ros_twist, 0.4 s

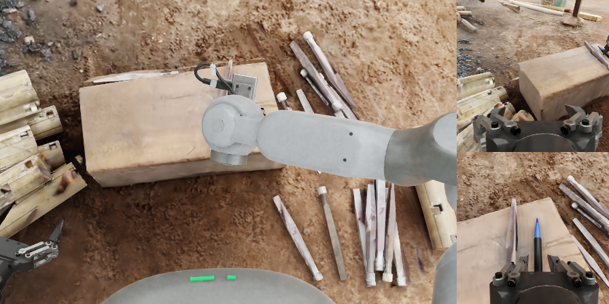R 528 -42 163, 42 -7 -91, -16 -99 0, 31. L 300 328 248, 79 -22 -57, -27 -96 0, 97. Camera 128 -17 1258, 28 0 -96, 1 -100 0

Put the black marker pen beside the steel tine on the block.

right_twist: {linear: {x: -0.050, y: 0.003, z: 0.203}, angular: {x: -0.01, y: 0.00, z: 0.00}}
right_gripper: {position: 0.032}
left_twist: {linear: {x: 0.000, y: 0.000, z: 0.000}, angular: {x: 0.00, y: 0.00, z: 0.00}}
left_gripper: {position: 0.097}
